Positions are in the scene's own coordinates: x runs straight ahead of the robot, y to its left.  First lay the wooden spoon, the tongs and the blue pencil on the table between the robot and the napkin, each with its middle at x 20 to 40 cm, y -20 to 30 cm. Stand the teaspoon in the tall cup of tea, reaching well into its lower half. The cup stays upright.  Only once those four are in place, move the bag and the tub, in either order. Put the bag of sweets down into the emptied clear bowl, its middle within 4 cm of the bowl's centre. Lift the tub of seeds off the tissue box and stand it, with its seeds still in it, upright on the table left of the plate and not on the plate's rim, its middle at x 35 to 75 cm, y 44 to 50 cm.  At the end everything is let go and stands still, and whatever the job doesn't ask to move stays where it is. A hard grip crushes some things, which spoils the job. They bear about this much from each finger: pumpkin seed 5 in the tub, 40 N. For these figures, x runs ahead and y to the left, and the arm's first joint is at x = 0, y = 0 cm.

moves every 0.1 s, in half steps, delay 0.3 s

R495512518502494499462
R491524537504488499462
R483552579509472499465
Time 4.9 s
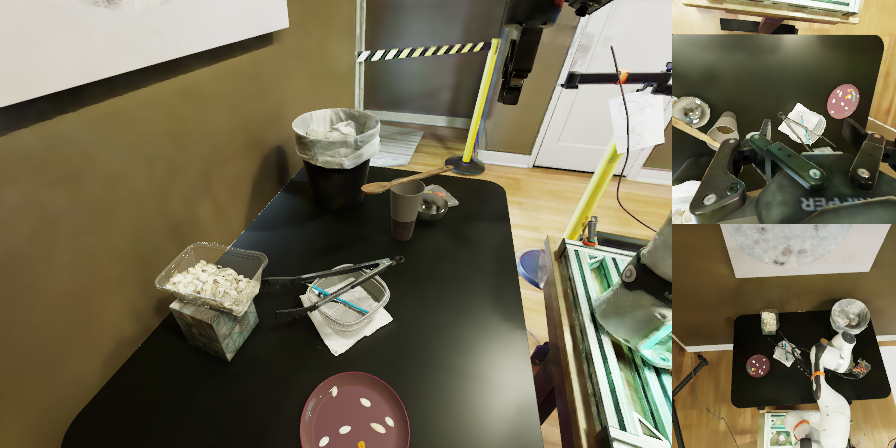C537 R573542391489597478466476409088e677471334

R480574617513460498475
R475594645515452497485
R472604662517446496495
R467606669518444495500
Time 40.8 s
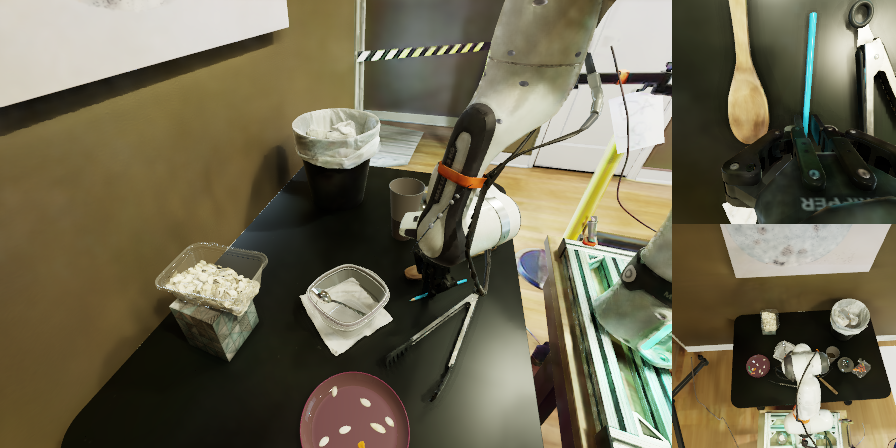C537 R556652384500600500539500408022e585485359

hold
hold
hold
hold
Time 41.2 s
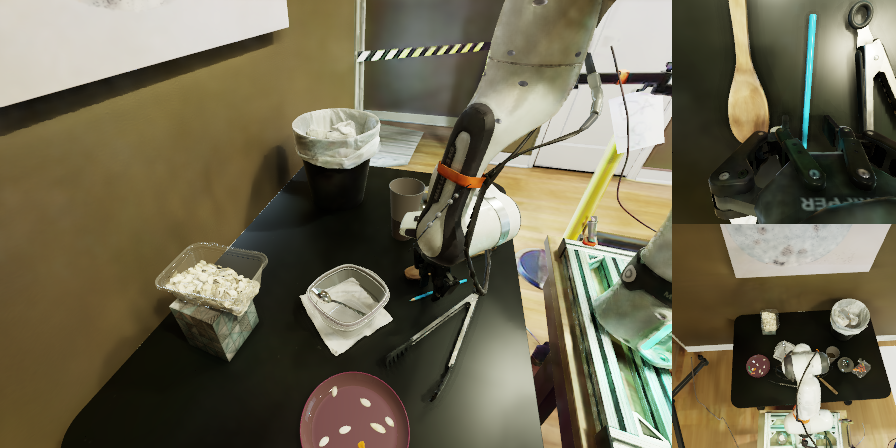C537 R556652385500600500539500408046e585485359

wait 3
R501472494
R502446492
R469404487500512493500
R437372478500522486500
R401348468498532479500e586428381
R378334459499538477500e584440407
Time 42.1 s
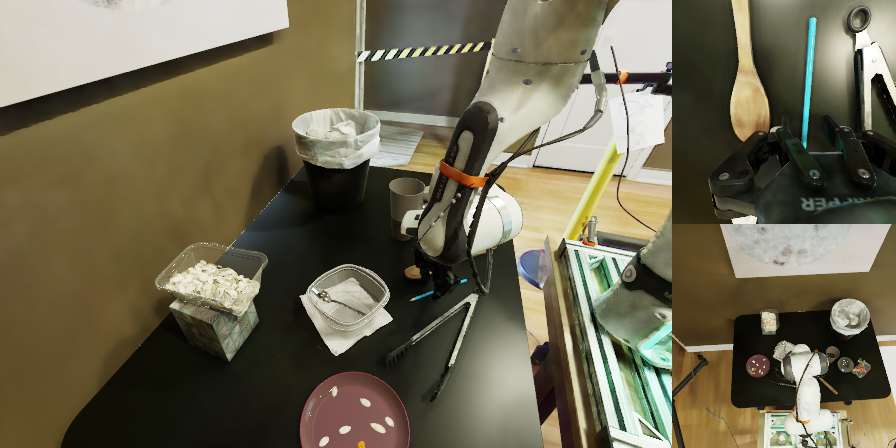C537 R556650385500600501539501408046e587484356

R361338462501544473500e556464433
R354350470504546471500
R351404483508548466500
R343452493511550459500
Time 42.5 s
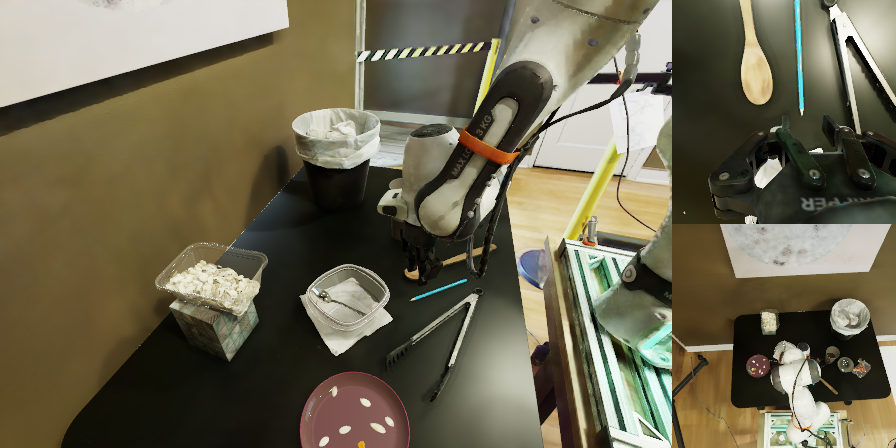C537 R543632380507600499528497404046e595476342

R339502501515546458500
R330540502516542460500
R345566499516536463500
R364574498514532467500
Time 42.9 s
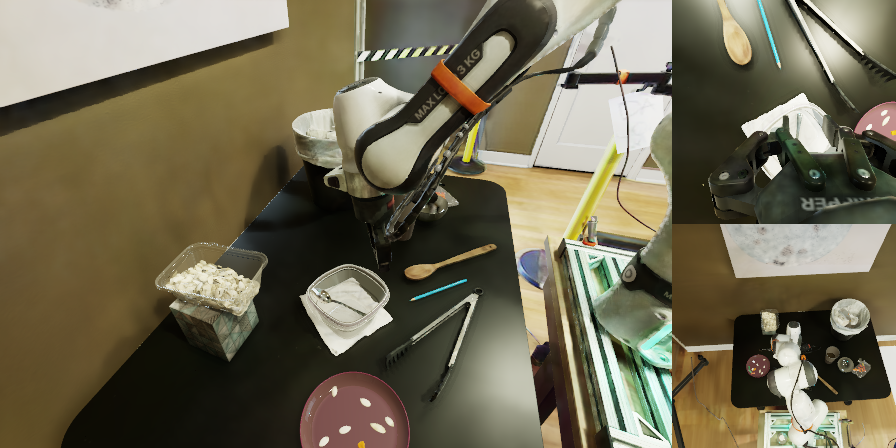C537 R521614372518598492505491400046e594477337

R404568505511524473500e394642518
R438558508508518480500e428606522
R467534512505512487500
R483514514505510489500
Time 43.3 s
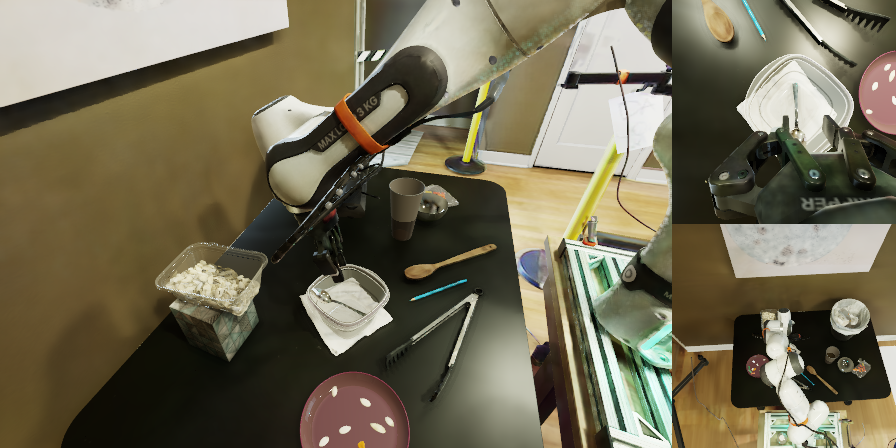C537 R500620369530595492488496401046e576495333

R491500511504508492500
R494496506506508494500
R496496505506506494500
R499498506504506492500
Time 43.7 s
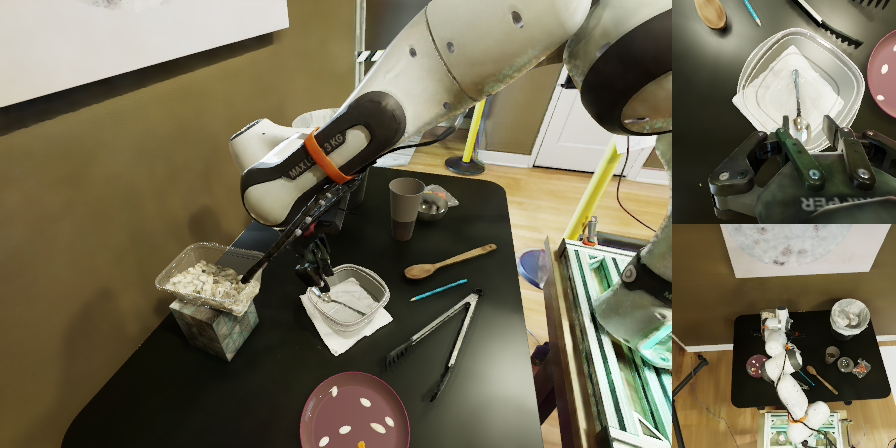C537 R495626370534594492484497401046e569505335

R500502507504504492500
R501506509504502495500
R501508509
R502504506
